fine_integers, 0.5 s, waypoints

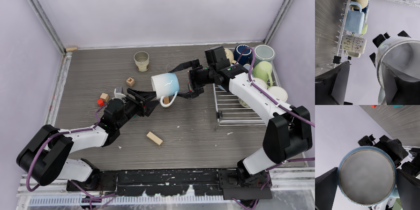R 319 -40 243, 31 74 -59, -74 -20 -64, 83. L 289 39 187, 75 -64 -16, 22 1 98, 50. Camera -178 0 942, 50 3 -87, -1 -100 -5
31861,-4031,24300,-19136,11058,1492,8251,28930,3916,18655,15432,8567,5225,4975

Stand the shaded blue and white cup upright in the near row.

31858,-4030,24302,-19135,11057,1494,4147,30423,2742,20320,14935,8447,5472,4599
